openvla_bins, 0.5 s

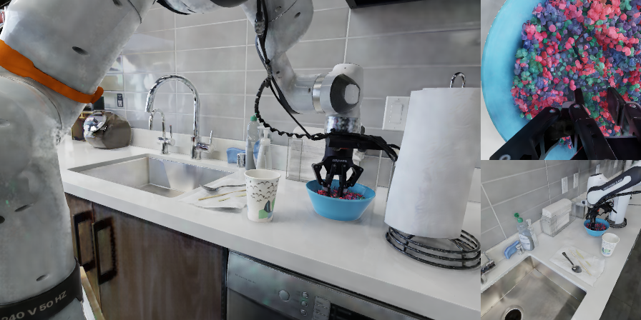R 259 101 763, -5 99 15, -100 -5 3, 29. Camera 294, 3 -98 -22

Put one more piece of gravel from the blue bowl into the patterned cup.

128 128 128 128 128 128 84
